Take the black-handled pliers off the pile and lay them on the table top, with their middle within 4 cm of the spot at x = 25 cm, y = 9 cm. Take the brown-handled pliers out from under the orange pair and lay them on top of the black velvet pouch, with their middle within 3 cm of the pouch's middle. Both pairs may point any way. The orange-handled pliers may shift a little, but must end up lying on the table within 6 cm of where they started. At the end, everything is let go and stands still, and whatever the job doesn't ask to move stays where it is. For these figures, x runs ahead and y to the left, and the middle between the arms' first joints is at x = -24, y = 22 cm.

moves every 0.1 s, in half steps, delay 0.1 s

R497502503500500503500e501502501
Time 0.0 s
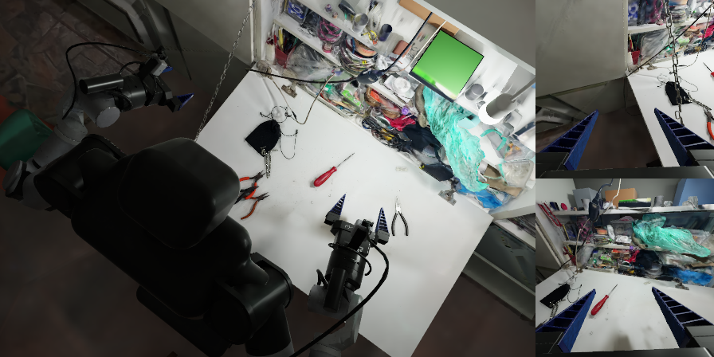C578 R566771290532524592594502466103e517725169 L438775380563559551562501422104e355748296

R491506513502500510500e507510507
R482512529505500518500e515520513
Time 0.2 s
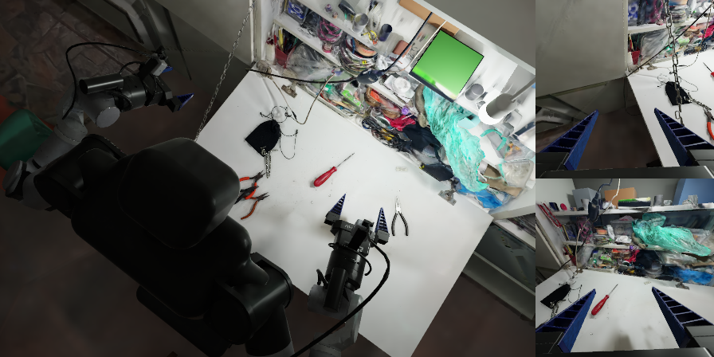C578 R565771291532525592594505466103e518726170 L438775380563559551562501422104e355748296

R470516546507498525500e521530521
R459522558506498535500e529536528
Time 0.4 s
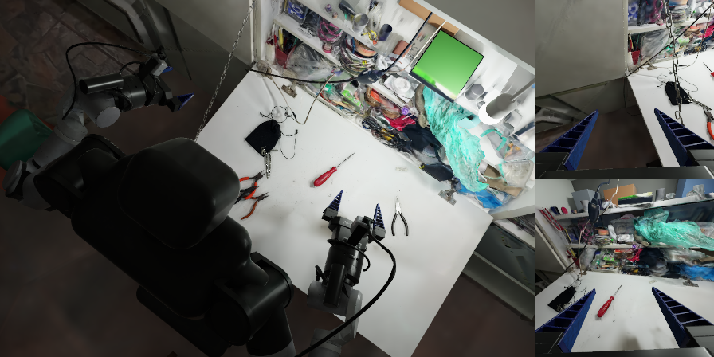C578 R562773295529525592593514467103e520729172 L438775380563559551562501422104e355748296

R445524568507496544500e535540536
R428524578506492548500e540542546
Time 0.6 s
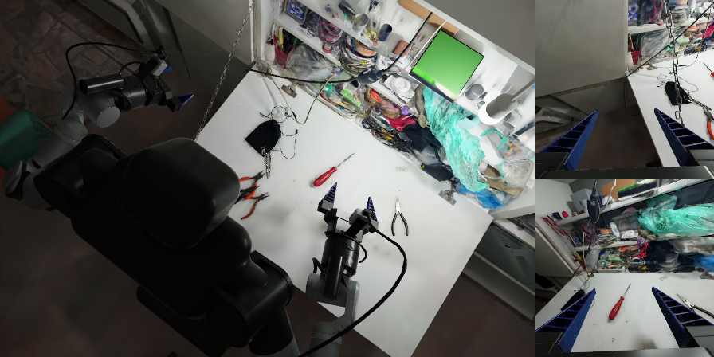C578 R557775302524527593590530468103e523733175 L438775380563559551562501422104e355748296

R410526583503488551500e546544554
R393526587498484554500e551542564
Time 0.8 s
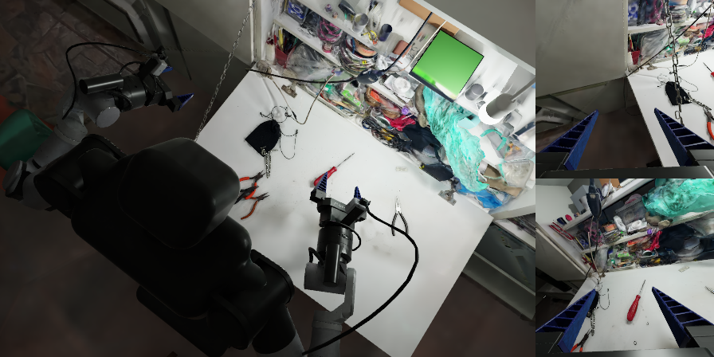C578 R548778310515529594583547472103e527738181 L438775380563559551562501422104e355748296

R377526584493482556500e554538572
R364522575488478553500e556532579
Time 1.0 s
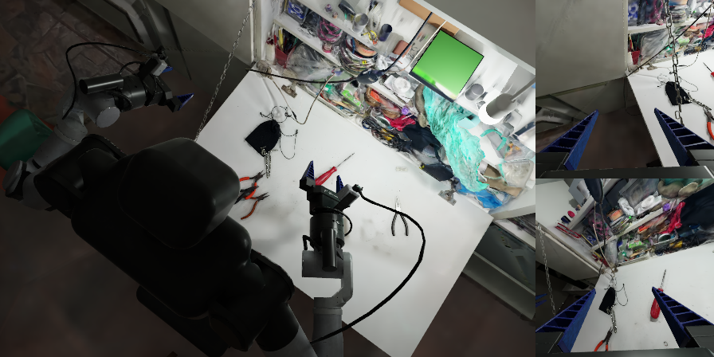C578 R535781319503533594573564475103e533742188 L438775380563559551562501422104e355748296

R355524558480474549500e555524586
R351524541473474546500e555516592
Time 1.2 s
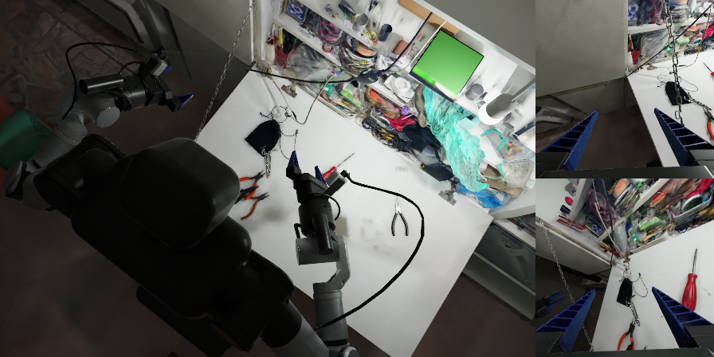C578 R520783325487539591562575476103e538744196 L438775380563559551562501422104e355748296

R353528521467472540500e555506594
R361530500464470532500e551496596
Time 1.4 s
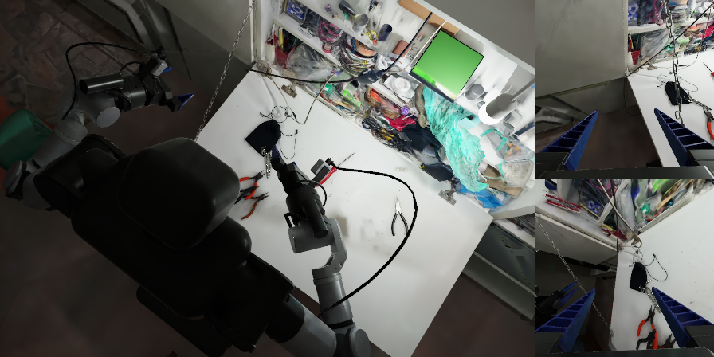C578 R504786328472546584551581472103e544745206 L438775380563559551562501422104e355748296

R378538477457472521500e548486596
R397542459454476513500e544476595
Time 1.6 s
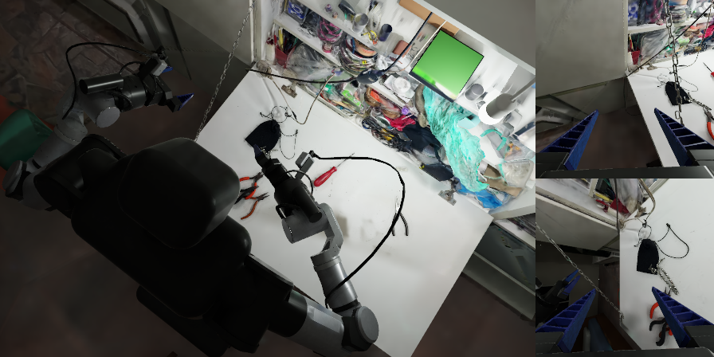C578 R491790326459556573547581464103e549744216 L438775380563559551562501422104e355748296

R420544448452478506500e538470590
R447548437452482500500e532464585
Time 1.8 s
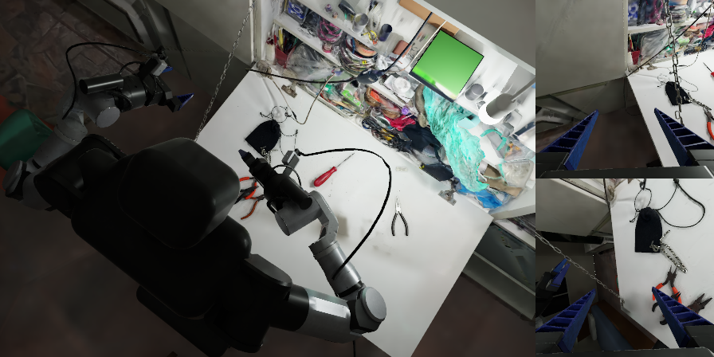C578 R482795320452566558547575454103e553741225 L438775380563559551562501422104e355748296

R471546434454486491500e529458576
R492544431457488486500e524456569
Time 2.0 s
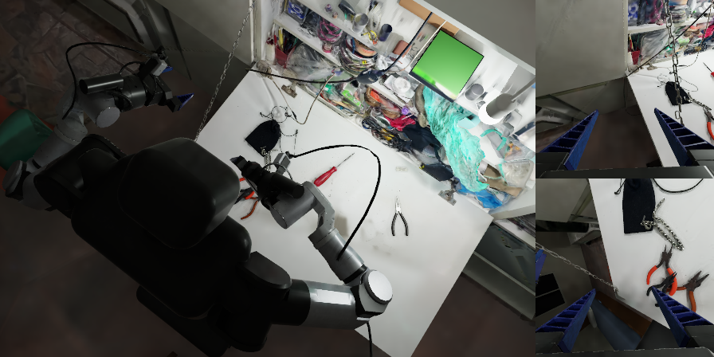C578 R478800313451576544551565444103e556737233 L438775380563559551562501422104e355748296

R509538436461492484500e519456560
R522532442466496484500e514458550
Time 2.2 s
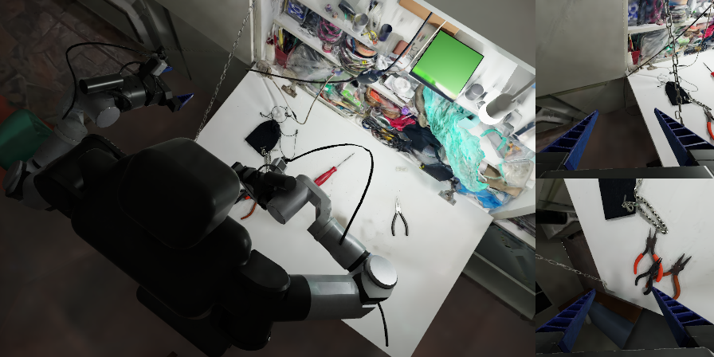C578 R479803306454583530556554437103e557733239 L438775380563559551562501422104e355748296

R528526450473498482500e511462542
R532520461478500483500e508468534
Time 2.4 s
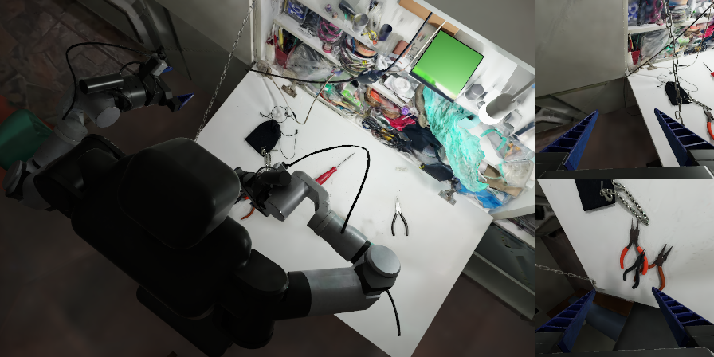C578 R481806301459589521559543432103e559729244 L438775380563559551562501422104e355748296

R525514472484500488500e504478525
R516508485491500492500e501486514
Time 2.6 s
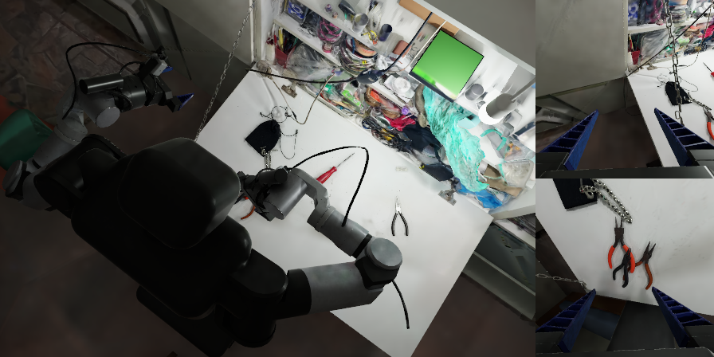C578 R483807298462591517561538430103e559727246 L438775380563559551562501422104e355748296

R508504494e500494506
hold
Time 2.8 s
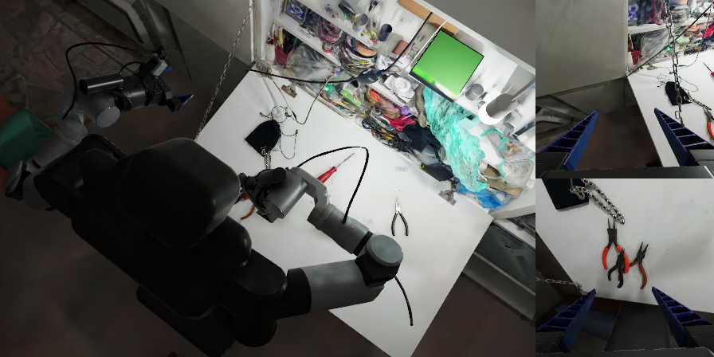C578 R485808297464592515561535429103e559726247 L438775380563559551562501422104e355748296

hold
hold
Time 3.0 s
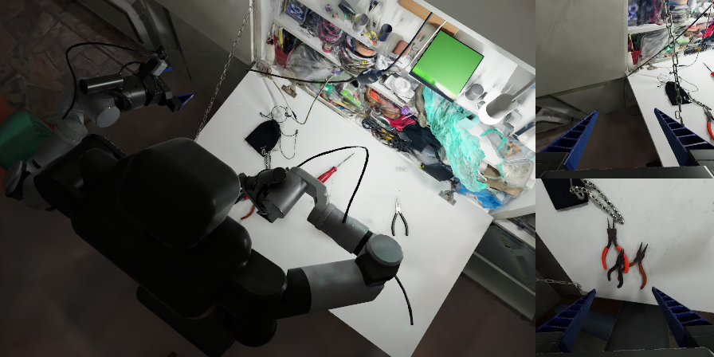C578 R485808297465592514562535429103e559726247 L438775380563559551562501422104e355748296

hold
R489512501500498500460
R476522500500498500460
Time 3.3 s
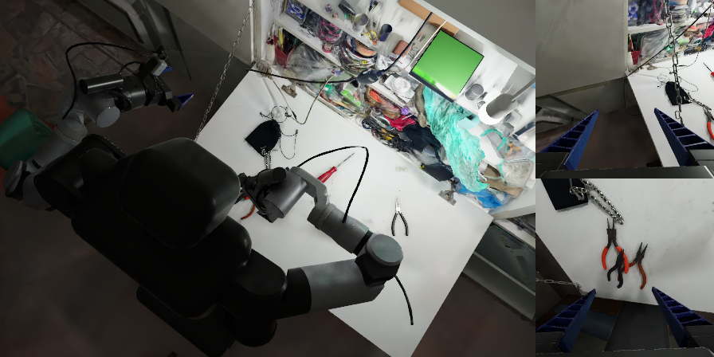C578 R484809297465592514562535430090e559727248 L438775380563559551562501422104e355748296

R472532499500498500460
R472540499497498500460
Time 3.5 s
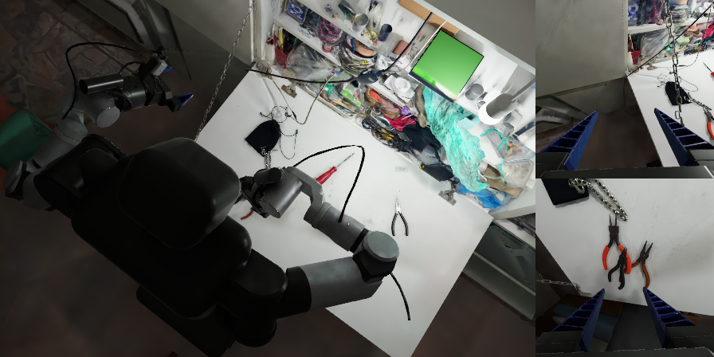C578 R482811297465593514563535430065e557729249 L438775380563559551562501422104e355748296

R476540500497498500463
R479538503500500500478
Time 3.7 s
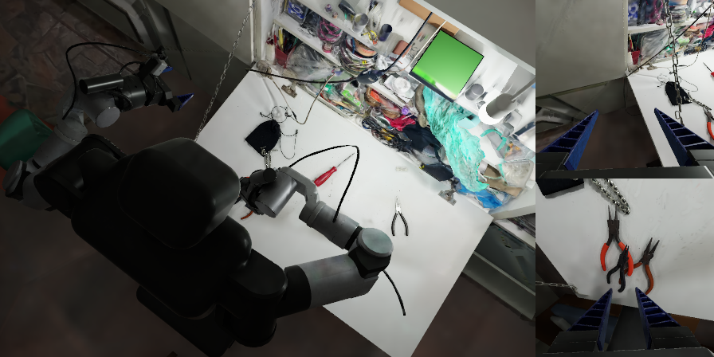C578 R478816297465593513564534431029e555732251 L438775380563559551562501422104e355748296

R487530502500500500492
R490522499
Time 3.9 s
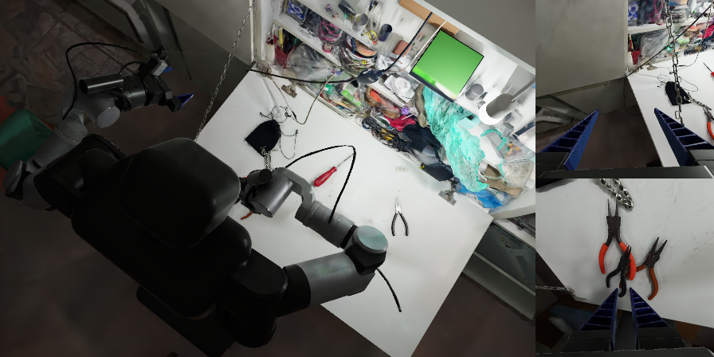C578 R477818298465593513564534431022e554734252 L438775380563559551562501422104e355748296

R497510500500500500478
R499504499500500500478
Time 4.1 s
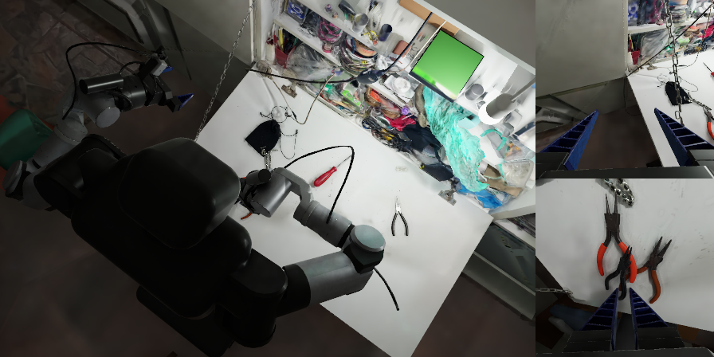C578 R477820298465593513564534431010e553735252 L438775380563559551562501422104e355748296

R499502499500500500490
R499500499499500501490
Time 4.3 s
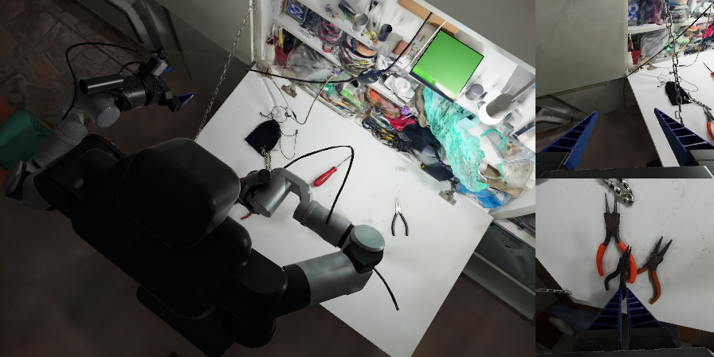C578 R477820298465593513564534431010e553735252 L438775380563559551562501422104e355748296

R499500499499502501490
R503492500
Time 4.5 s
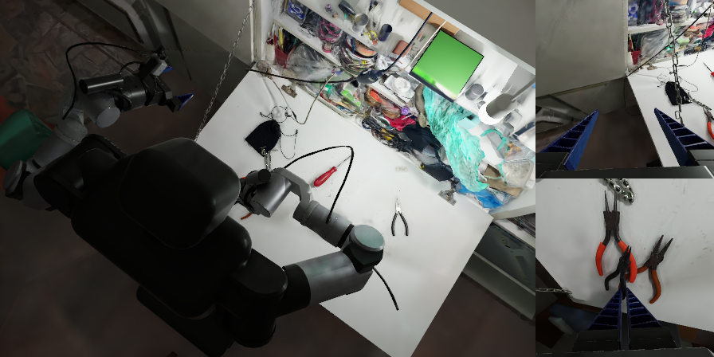C578 R476820298465593513563534430010e553735252 L438775380563559551562501422104e355748296

R504486498
R517464505
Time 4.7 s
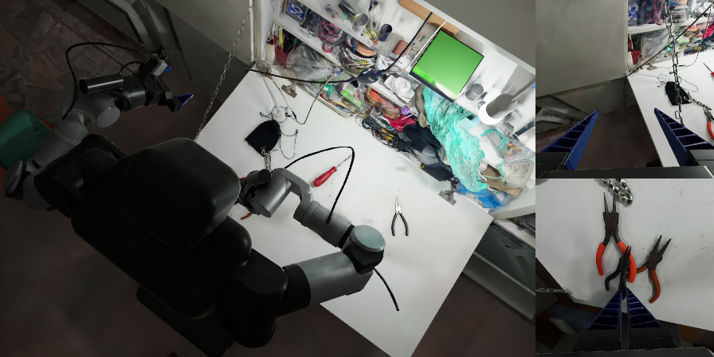C578 R477819297465593513563534430010e554734252 L438775380563559551562501422104e355748296

R528446511
R528450517
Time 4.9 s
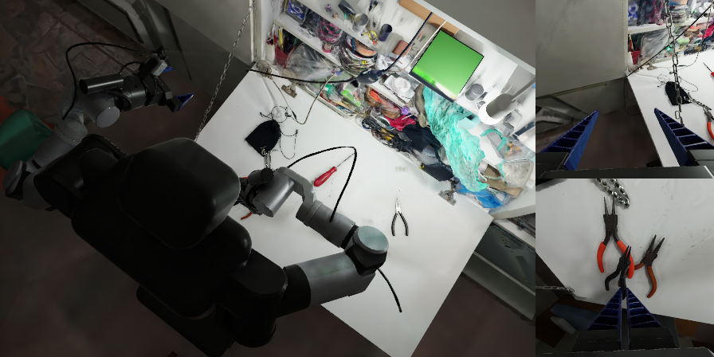C578 R480814298465593512563533430010e555731252 L438775380563559551562501422104e355748296

R521462513
R512480508
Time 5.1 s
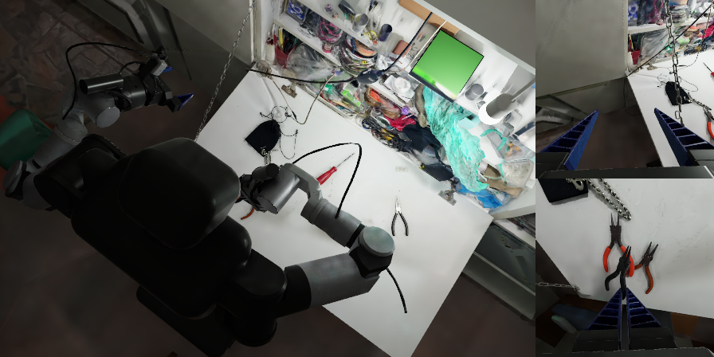C578 R482811299465593513563533430010e557729251 L438775380563559551562501422104e355748296

R503492505
hold
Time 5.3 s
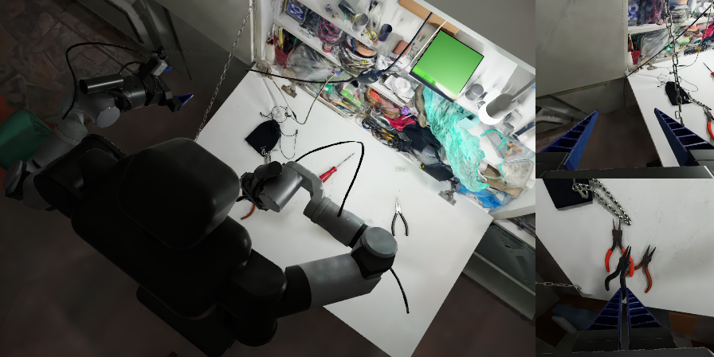C578 R483810300465593513563534430010e557728251 L438775380563559551562501422104e355748296

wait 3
R510494509
R522492517
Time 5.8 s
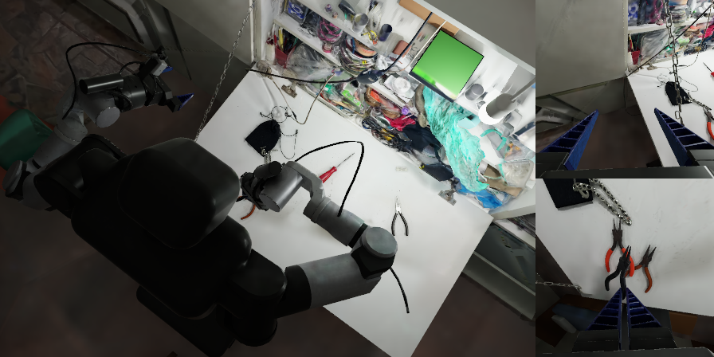C578 R482809300464593512563534430010e557727251 L438775380563559551562501422104e355748296

R555490538504510501490
R574486552506516502490
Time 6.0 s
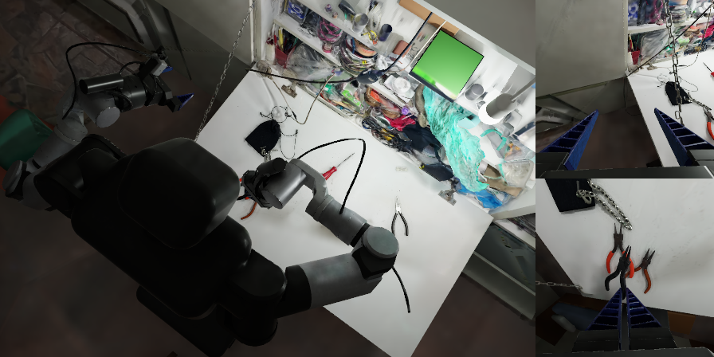C578 R487808303464592514562535430010e559725250 L438775380563559551562501422104e355748296

R590488564507522501490
R592490568506524502490
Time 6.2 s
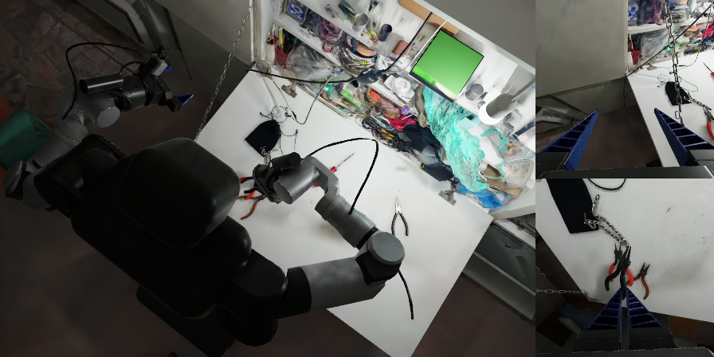C578 R495807309464591519557537426010e560723248 L438775380563559551562501422104e355748296

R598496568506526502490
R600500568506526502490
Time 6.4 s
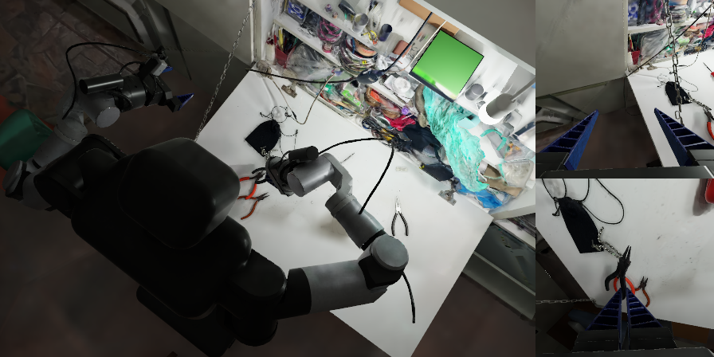C578 R505806316465591524550539423000e561722247 L438775380563559551562501422104e355748296

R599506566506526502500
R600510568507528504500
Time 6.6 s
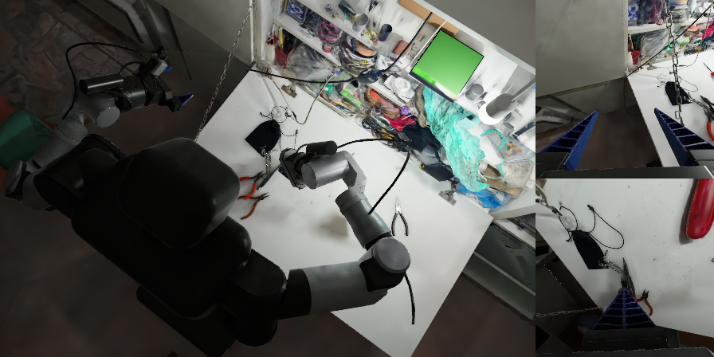C578 R515806323466590529543542420000e561722246 L438775380563559551562501422104e355748296

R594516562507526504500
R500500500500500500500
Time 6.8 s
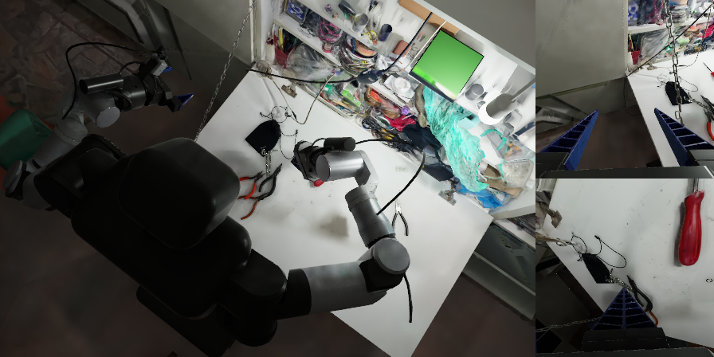C578 R524807330468588534535545418000e561722246 L438775380563559551562501422104e355748296

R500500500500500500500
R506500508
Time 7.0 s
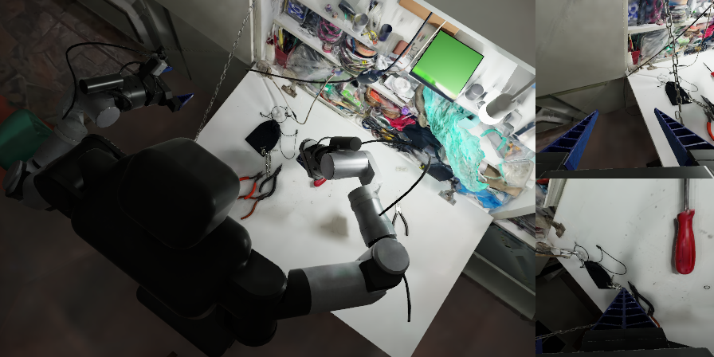C578 R522807328467588533536544418000e561723246 L438775380563559551562501422104e355748296

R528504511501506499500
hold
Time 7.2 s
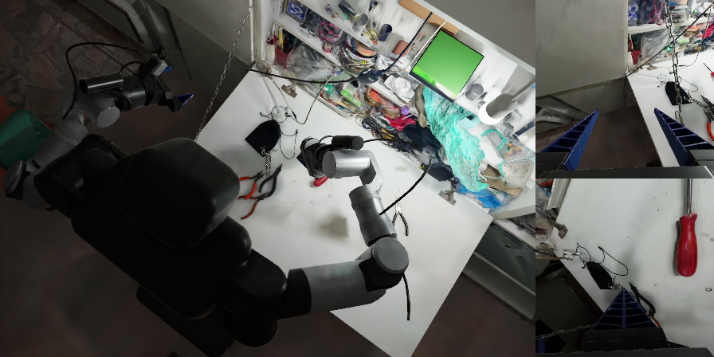C578 R524806330468588534535545418000e561723247 L438775380563559551562501422104e355748296

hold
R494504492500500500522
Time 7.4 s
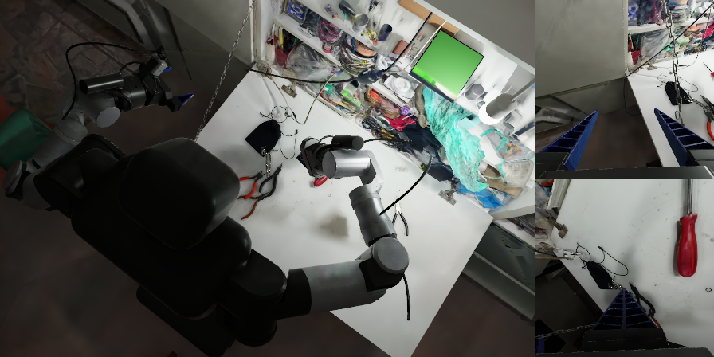C578 R524806330468588534536545418000e561723247 L438775380563559551562501422104e355748296

R489506485500500500522
R479508473498490493516
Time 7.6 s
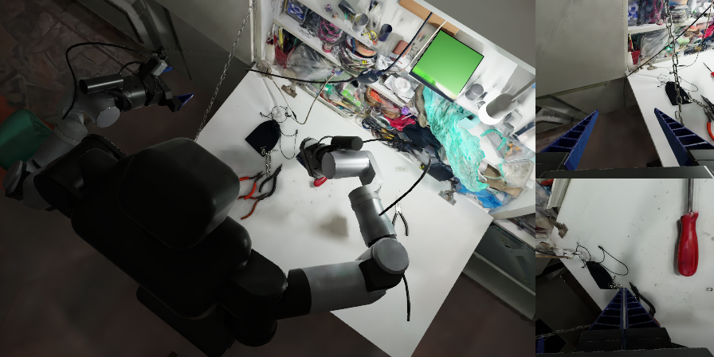C578 R523807329468588535536545418012e561723246 L438775380563559551562501422104e355748296

R474510466498482487500
R473504470499470483500
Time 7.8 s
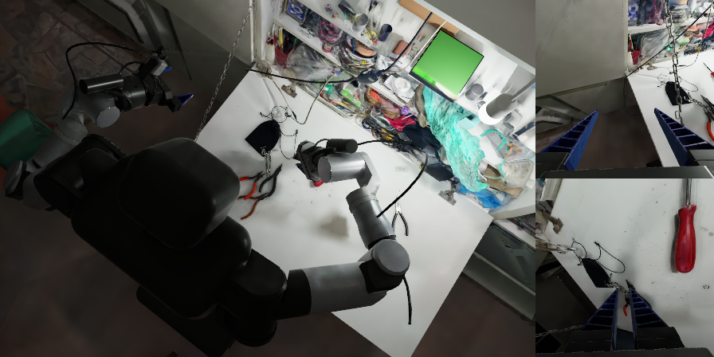C578 R520808326470590532543543420021e561722246 L438775380563559551562501422104e355748296

R480504474499464477500
R480502480500464476500
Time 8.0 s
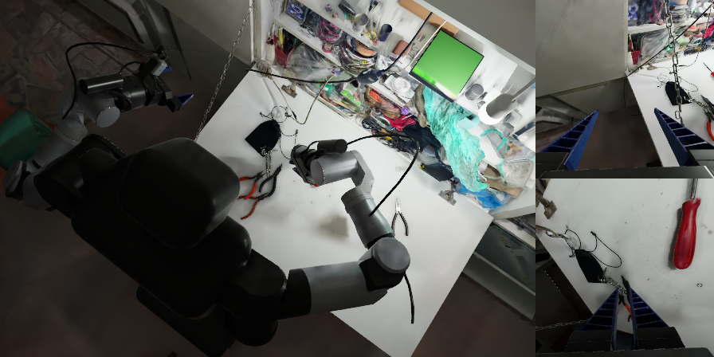C578 R519808323473592528556538426021e561721248 L438775380563559551562501422104e355748296

R479502479499464477500
R479502479499464477500
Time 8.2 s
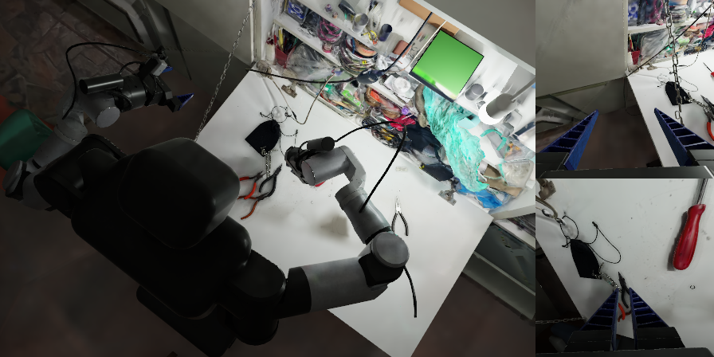C578 R517809321478594524567533434021e560720250 L438775380563559551562501422104e355748296

R480502480499464477500
R480504477497464476500
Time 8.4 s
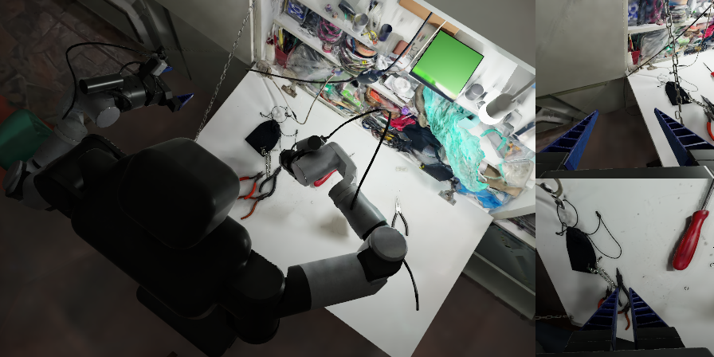C578 R515809319483596522578527443021e560719253 L438775380563559551562501422104e355748296

R480504477499462475500
R477504477499460475500
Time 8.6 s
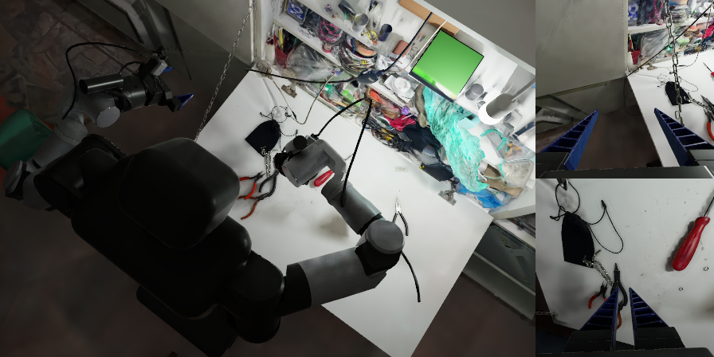C578 R514809317488597520585520451021e559719256 L438775380563559551562501422104e355748296

R480504477499462475500
R479508476500466479500
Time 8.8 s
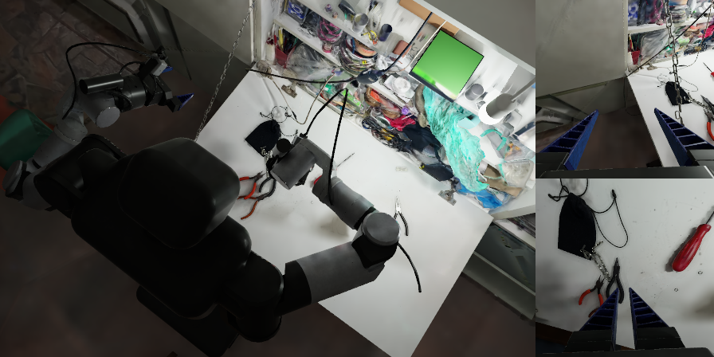C578 R512810315494598518592512464021e557719260 L438775380563559551562501422104e355748296

R477510474498470482500
R476516473498480487500
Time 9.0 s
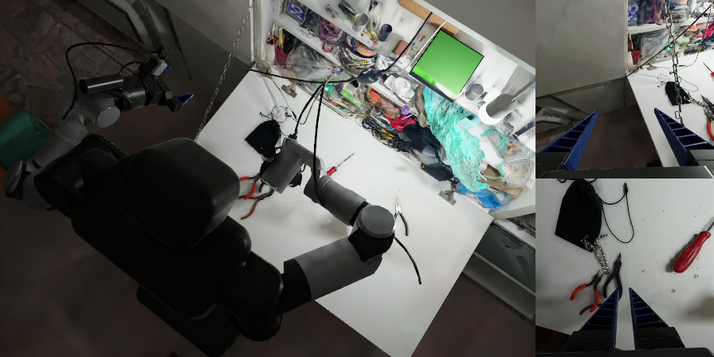C578 R509811312501599517597503477021e555719263 L438775380563559551562501422104e355748296

R476518479500488494500
R485516481
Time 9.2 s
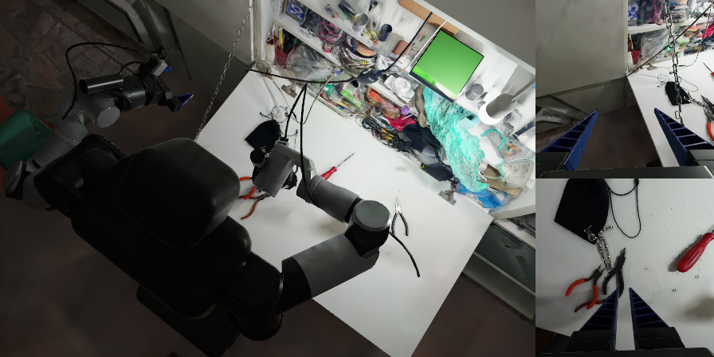C578 R506813310502598517598501482021e554720265 L438775380563559551562501422104e355748296

R491514486
R497508492
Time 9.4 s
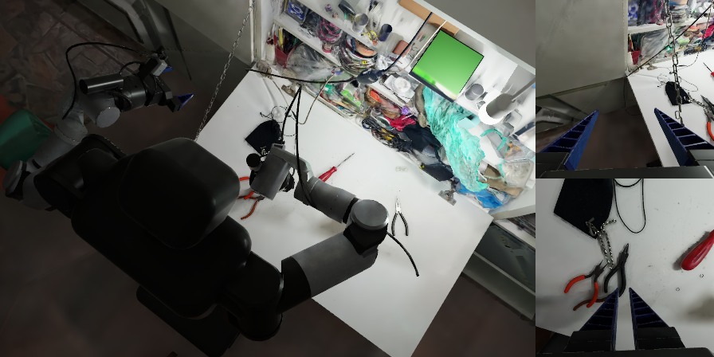C578 R506814309503598517598501482021e553721265 L438775380563559551562501422104e355748296

R498504493
hold
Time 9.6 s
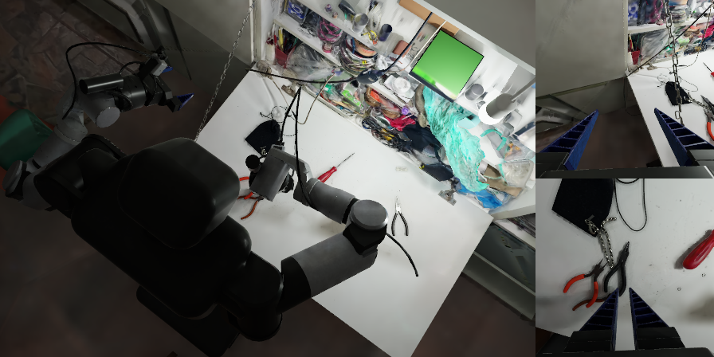C578 R505814309502598517598501483021e553721265 L438775380563559551562501422104e355748296

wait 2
R500514500
R501524501500500497500
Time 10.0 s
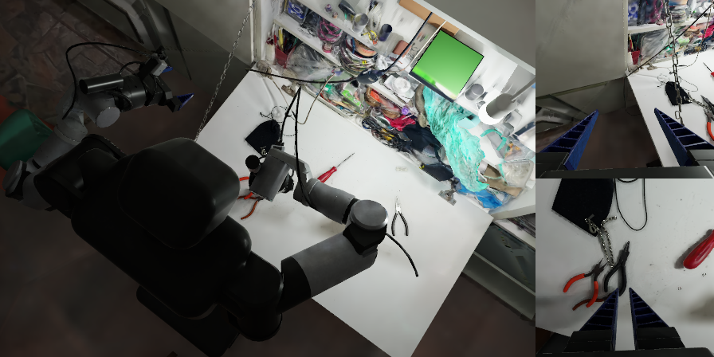C578 R505815309503598517598501482021e553722265 L438775380563559551562501422104e355748296

R503532503
R502534504
